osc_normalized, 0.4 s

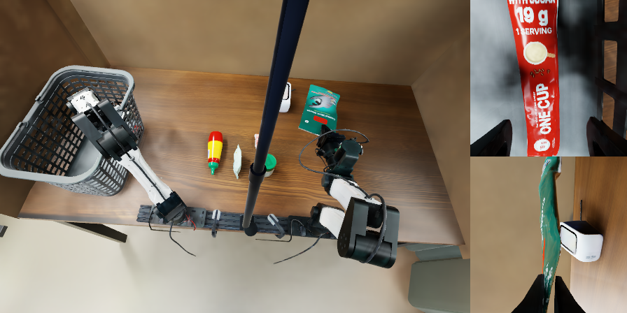R 331 -260 175, 98 10 -18, -18 4 -98, 10. L 275 512 63, 5 -17 -98, -18 -97 16, 54. Camera -188 46 881, 47 2 -88, 8 -100 2

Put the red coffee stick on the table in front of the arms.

[0.000, 0.000, 0.000, 0.000, 0.000, 0.000, 1.00, -0.007, 0.002, -0.123, 0.003, 0.000, 0.026, -0.06]
